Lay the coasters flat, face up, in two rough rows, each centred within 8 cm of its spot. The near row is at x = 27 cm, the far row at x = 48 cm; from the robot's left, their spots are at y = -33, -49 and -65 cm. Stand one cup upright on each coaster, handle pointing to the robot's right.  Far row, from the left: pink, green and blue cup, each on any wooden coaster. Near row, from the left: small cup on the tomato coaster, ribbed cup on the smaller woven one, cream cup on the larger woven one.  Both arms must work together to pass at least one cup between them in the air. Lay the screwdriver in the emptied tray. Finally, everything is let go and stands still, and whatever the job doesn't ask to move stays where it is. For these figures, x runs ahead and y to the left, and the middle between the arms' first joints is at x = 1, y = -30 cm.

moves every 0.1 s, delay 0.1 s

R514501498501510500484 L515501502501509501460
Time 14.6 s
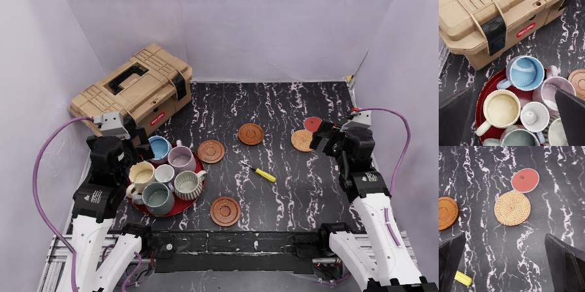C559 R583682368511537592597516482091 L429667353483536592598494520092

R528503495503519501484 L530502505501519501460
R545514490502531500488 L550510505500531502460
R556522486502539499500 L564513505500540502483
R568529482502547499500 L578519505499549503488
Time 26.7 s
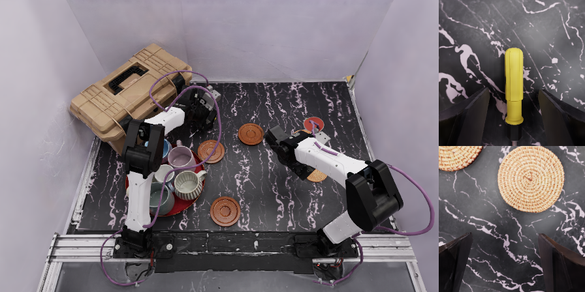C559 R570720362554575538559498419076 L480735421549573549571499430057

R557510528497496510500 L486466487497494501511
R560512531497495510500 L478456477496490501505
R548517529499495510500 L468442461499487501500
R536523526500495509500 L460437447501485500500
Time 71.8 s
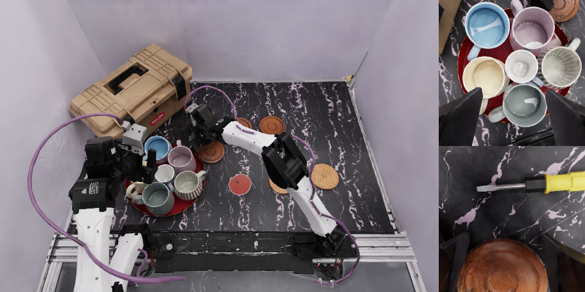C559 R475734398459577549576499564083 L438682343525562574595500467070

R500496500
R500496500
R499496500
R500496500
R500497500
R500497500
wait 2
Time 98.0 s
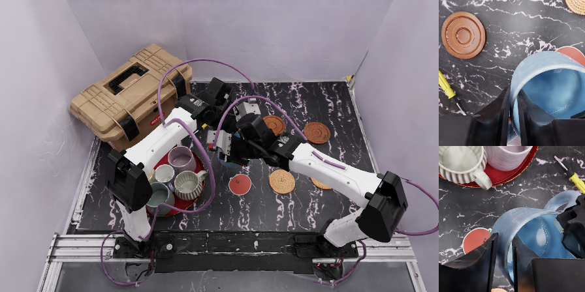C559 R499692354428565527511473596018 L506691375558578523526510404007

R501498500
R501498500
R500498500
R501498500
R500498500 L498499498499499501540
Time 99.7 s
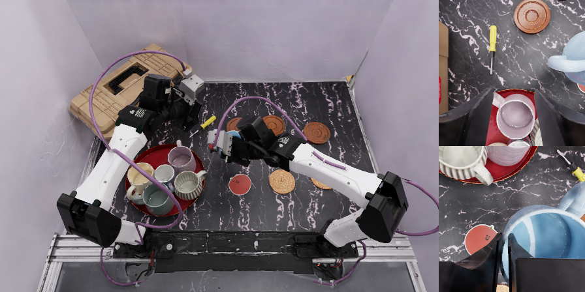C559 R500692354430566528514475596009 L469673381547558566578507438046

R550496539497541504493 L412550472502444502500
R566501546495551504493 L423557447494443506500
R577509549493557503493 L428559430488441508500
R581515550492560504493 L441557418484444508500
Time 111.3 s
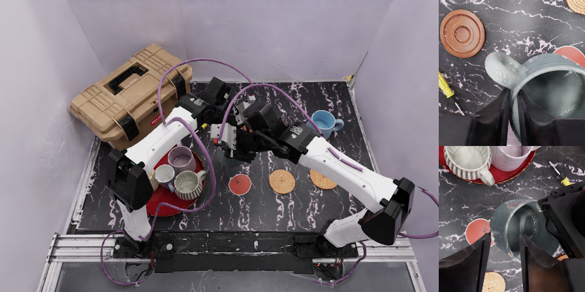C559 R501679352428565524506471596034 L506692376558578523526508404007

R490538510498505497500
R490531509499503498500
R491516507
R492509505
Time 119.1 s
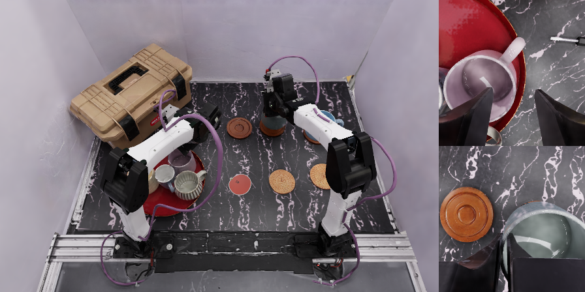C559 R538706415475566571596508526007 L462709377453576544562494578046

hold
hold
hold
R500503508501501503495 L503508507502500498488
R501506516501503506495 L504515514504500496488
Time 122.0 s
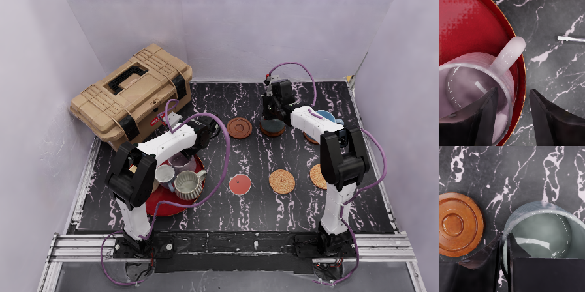C559 R539717420476567570597511523008 L462722379453577544562493578028

R507485494498501499525 L500499500500500500479
R510477491497501499500 L500499501501500500494
R518465482497504498500 L499496501500500500494
R525455475497506497500 L498493500499500501494
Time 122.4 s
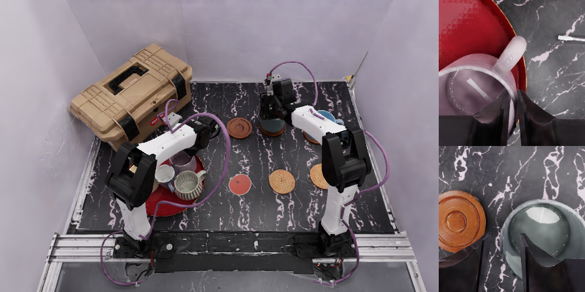C559 R540714418475567570597511523035 L462722379453577544562494578007

R530448462500510497500 L496480503500500501494
R532446452503512498500 L494466507501499502494
R537461434505515497500 L498449511500501502494
R540479420504516497500 L500434515500502502494
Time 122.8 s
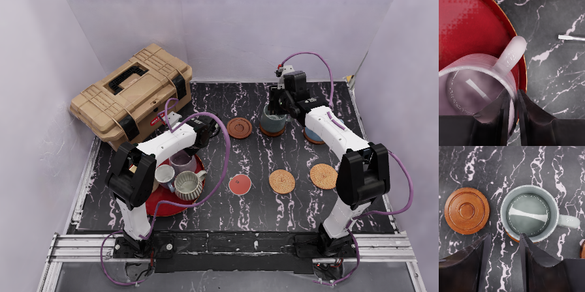C559 R546693409478560577598510519035 L462720379453578543562495578007

R549495415501518495500 L513427516501508501494
R554499417500519494500 L523427514500513500494
R556504420496515493500 L546437510503527500494
R556511419491511491500 L567446506507539499494
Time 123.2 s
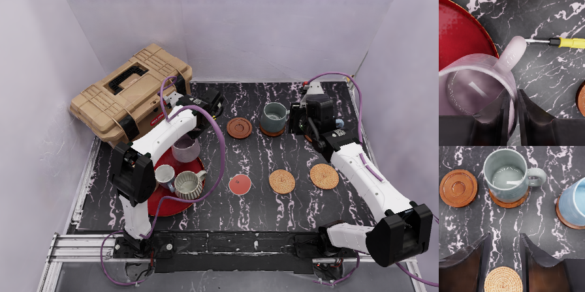C559 R559684383489552585599508508035 L468701386459578547567491574007

R557518422486508492500 L583464495508551499494
R559524424481507492500 L592472491509557498494
R558524432480506493500 L588475501511559496494
R553521438479504495500 L582477509512560496494
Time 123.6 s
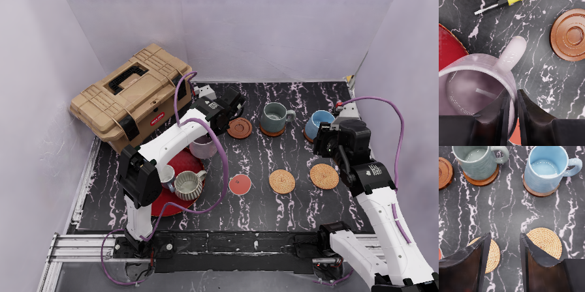C559 R578679361501549587600505496035 L491698383484579559593493535007

R544520449480503497500 L571475528515559495494
R535515458483502499500 L564476544517558494494
R524515472486502501500 L556493554514555495494
R518515482489503503500 L548505560511552497494
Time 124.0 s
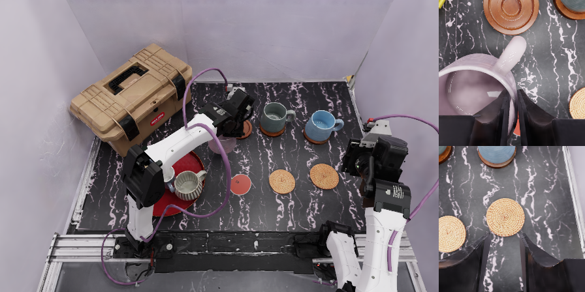C559 R596681346516557581598499482035 L509701385519579558598491480007

R508512490491501503500 L539505554508544496494
R501510495492499503500 L533499544507538495494
R497509497493498503500 L529488532508527494494
R497509498493498504500 L526481525508518493494
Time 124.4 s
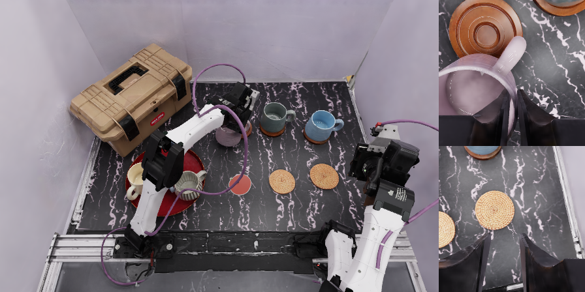C559 R600682343519559578598498478035 L515717398535584542584492446007

R498508498493499504500 L520472518509510493494
R498508498493499504500 L516468515509506492494
R498507498494499503500 L512468513508504493494
R499503498497500502500 L512468512508503492494
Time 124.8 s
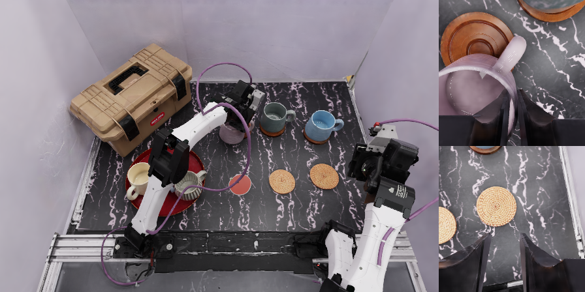C559 R600684343516563576598499480035 L518719400539584538578492438007

R499499498 L512468512508502492494
R500497499 L512468513508502492494
R500497500 L511468513508502492494
L509471512507501493494
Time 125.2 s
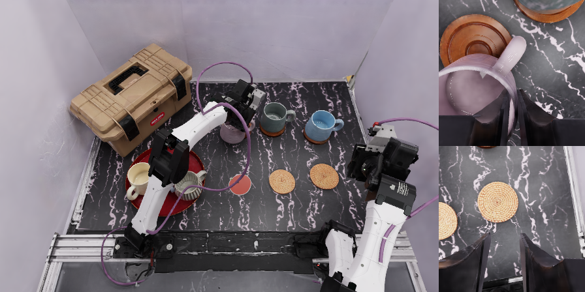C559 R599684343515565575598500481035 L519717401541583538577491437007

L505481508505500496494
L501489505503500498494
L500492504503499498494
L500493503
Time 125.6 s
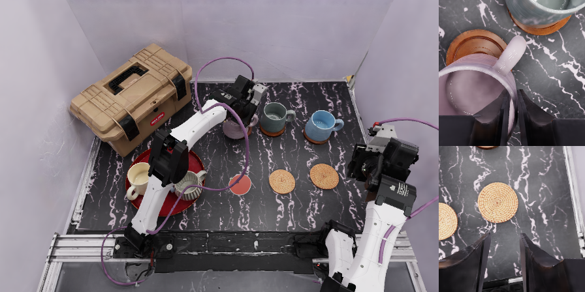C559 R599684342515565575598500481035 L521713403544580541576491436007

L501493503
L500495500
L499496498
L498497498
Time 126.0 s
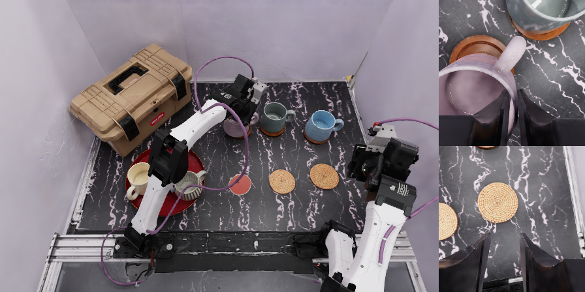C559 R599684342515564575598500481035 L522712404545578543576491436007

L498497497
L498498497
L498499498
hold
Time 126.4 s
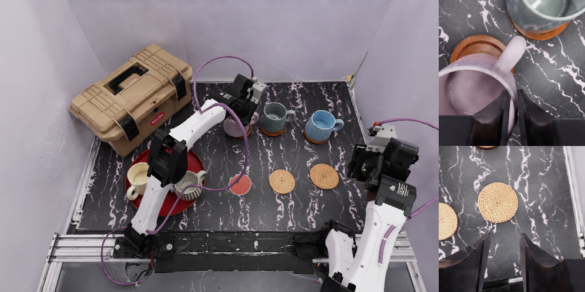C559 R599684342515564575598500481035 L521711404546578543576491436007

L500502500
L500503500
L500503500
L500503500
L500503499
L500503499
L500502499
hold
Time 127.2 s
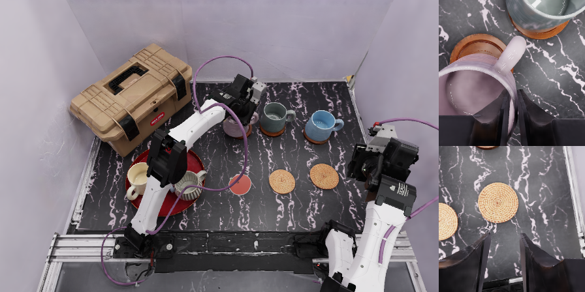C559 R599684343515564575598500480035 L521711403545578543576491436007

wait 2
L504499506501507498494
L508497511502514496494
L511503519503517495494
L514511526504518494494
L509533515499512499494
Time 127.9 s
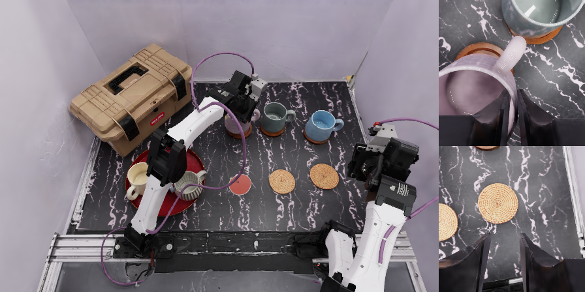C559 R599684343515564575598500480035 L523708406552575542571490430007

L504551500493507504494
L503546493492504504494
L503535492494504503494
L503527495495504502494
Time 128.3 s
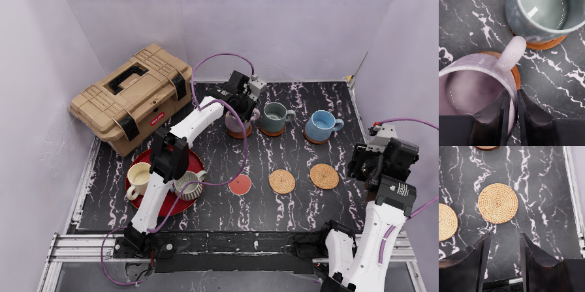C559 R599684343515564575598500480035 L522714409553575539568490428007

L505522497497504501494
L506520498497504501494
L506520498497504501494
L505520498497503501494
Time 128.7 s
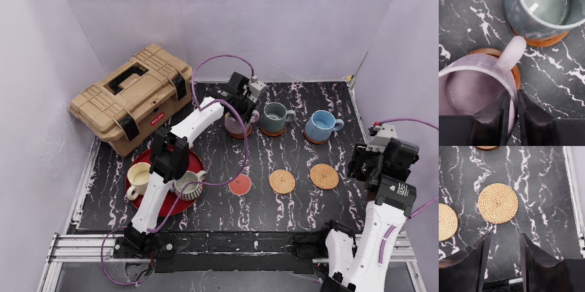C559 R599684343515564575598500480035 L522715408552576538568489428007

L503516499498502501494
L502506499
L501502499
L501502499
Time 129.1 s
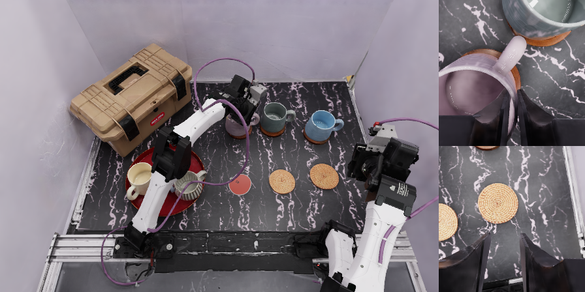C559 R599684343515564575598500480035 L523719408553577536567489426007

L501502499
L501502499
L501502499
L501502499
L501502499
L500502499
L501502499
L500502499
L498499498498500500528
L497496498498500501528
L490476504501499500524
L481460510504498500500
L475446503502499501500
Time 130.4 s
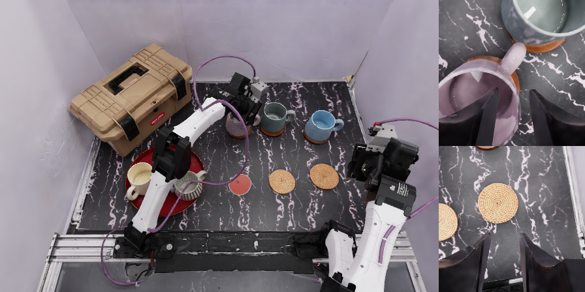C559 R599684343515564575598500480035 L524715410555574538566489425034

L471437494499501503500
L462436485498502504500
L455448476497502506500
L443480458495503510500
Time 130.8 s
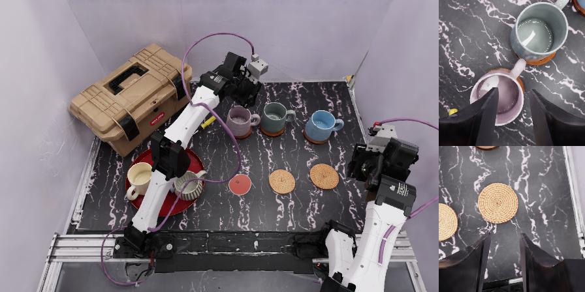C559 R599684343515564575598500480035 L522691413560566545564494423034

L435487448498504510500
L424487434501506510500
L424475435507507506500
L421485440507508506500
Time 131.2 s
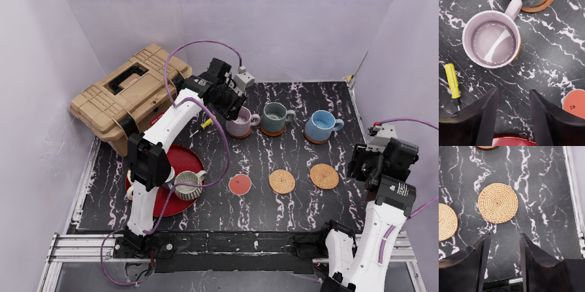C559 R599684343515564575598500480035 L504692396554576536560495420034

L417505442504508509500
L412526445499508512500
L409539446496508514500
L411543446493508513500
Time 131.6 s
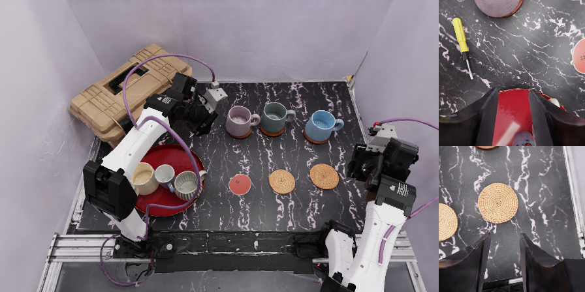C559 R599684343515564575598500480035 L480690380552577538555504417034

L413545443490509512500
L426542444488508510500
L439539446487507508500
L458532455487504506500
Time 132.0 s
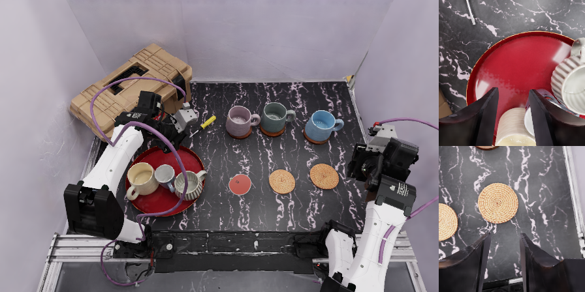C559 R599684343515564575598500480035 L454700370545583535552508415034

L470526463488501504500
L483518470490500503500
L490514472490499501500
L494511473491499501500
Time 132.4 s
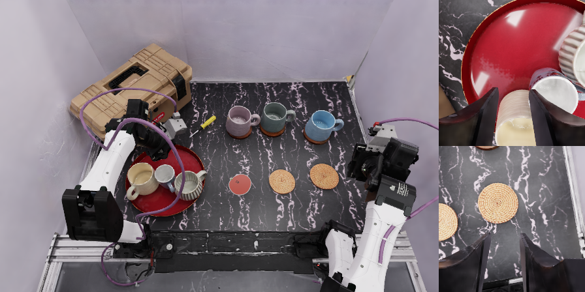C559 R599684343515564575598500480035 L446705366542585531550507414034

L494510474491499501500
L494510474491499501500
L494510474491499501500
L495508476491499500500
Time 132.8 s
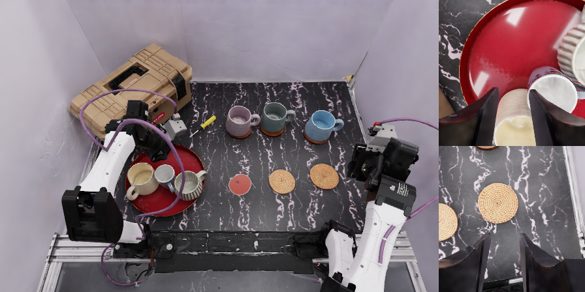C559 R599684343515564575598500480035 L446706365542586530550506414034

L496506482493499500500
L498504489495499500500
L500503493497500500500
L501501497
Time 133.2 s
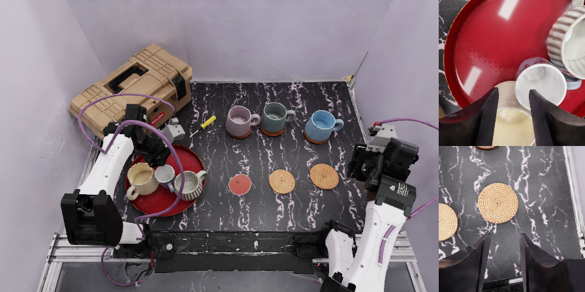C559 R599684343515564575598500480035 L444708360541588526551502414034

hold
hold
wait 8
L496507507503500502500
L492515513506500504500
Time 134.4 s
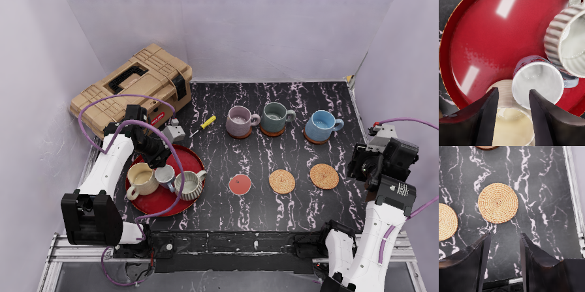C559 R599684343515564575598500480035 L444708359541588525551501414034

L491528512505500504500
L491535511505500504500
L494534504501499503500
L496529499498499502500
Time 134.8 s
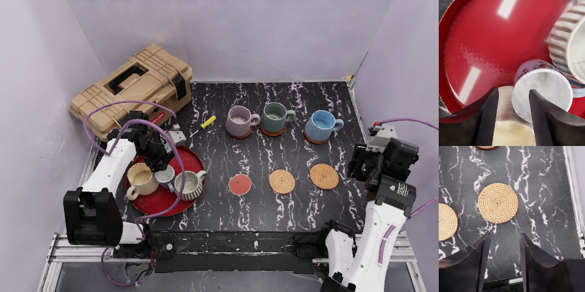C559 R599684343515564575598500480035 L444716359541588525550501413034

L496518501
L496511503
L496508504
L496507503
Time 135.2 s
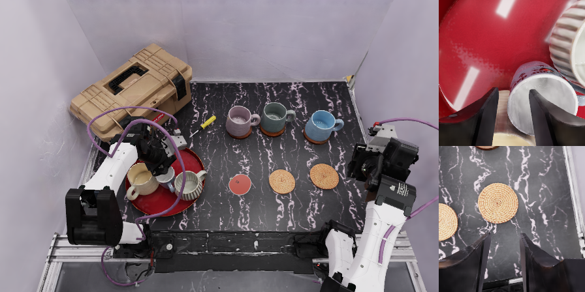C559 R599684343515564575598500480035 L444720358541588525550501413034

L496507502
L496507502
L496507501
L496505501
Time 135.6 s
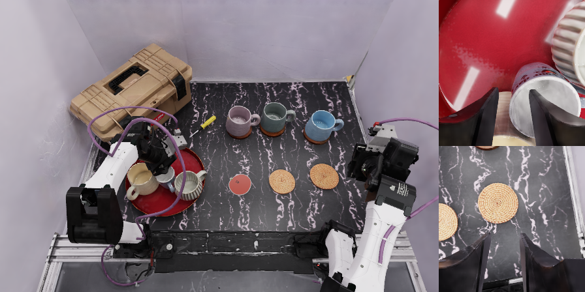C559 R599684343515564575598500480035 L444721359541588524550501413034

L497502501
L498500501
hold
hold
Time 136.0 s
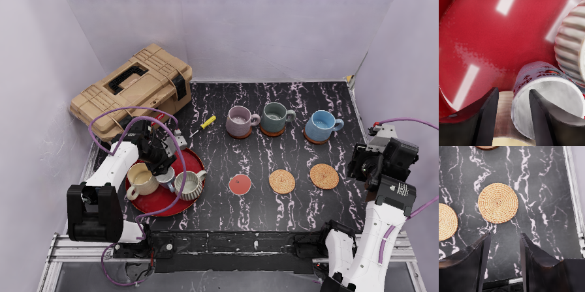C559 R599684343515564575598500480035 L443722359539589524550501414034

hold
hold
L500499500500500500467
L500499500500500500467
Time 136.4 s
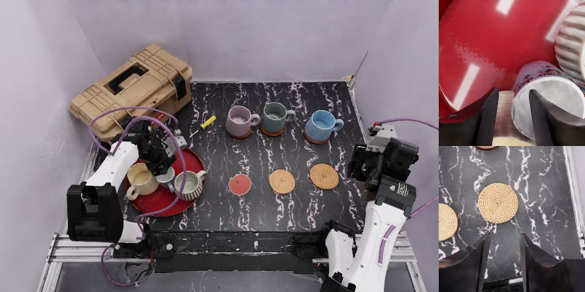C559 R599684343515564575598500480035 L443722359539589524550501414028

L500499500500500500479
L500499501500500500495
L500496500500500500495
L500492499500500500495
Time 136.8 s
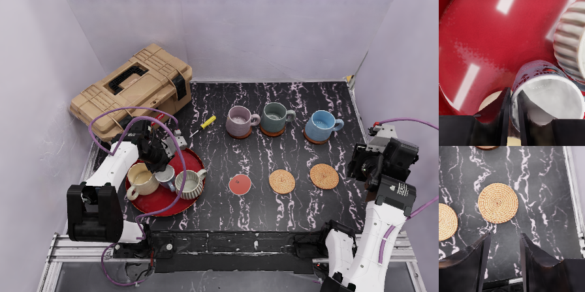C559 R599684343515564575598500480035 L443722359539589524550501414007

L501481497
L501471496499500499495
L501454494499499499495
L502439495499499499495
L501431494499496500495
